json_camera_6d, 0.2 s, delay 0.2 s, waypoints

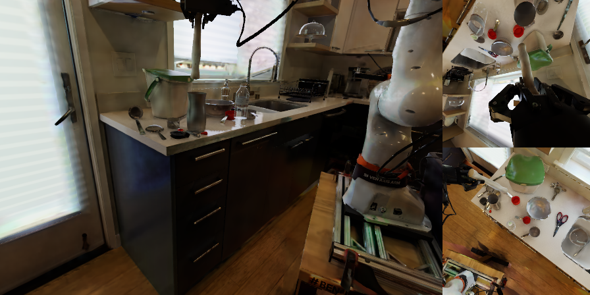R -87 -459 811, -19 26 95, -98 2 -20, 32. Camera 270, 6 -93 -35
{"arm": {"position": [-0.087, -0.459, 0.811], "rotation": [0.070, 0.966, -0.248, -0.979, 0.019, -0.203], "gripper": 0.032}}

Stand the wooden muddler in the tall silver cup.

{"arm": {"position": [-0.087, -0.456, 0.814], "rotation": [0.115, 0.875, -0.470, -0.978, 0.018, -0.205], "gripper": 0.000}}
